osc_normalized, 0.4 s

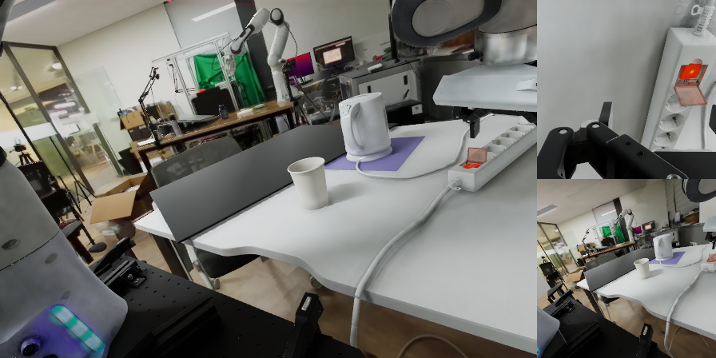R 579 -449 93, 40 1 -92, 34 93 16, 88. Camera 1 -415 307, 70 63 -34, 56 -78 -29

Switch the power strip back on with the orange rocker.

[-0.002, -0.007, -0.004, -0.003, 0.001, 0.003, -1.00]
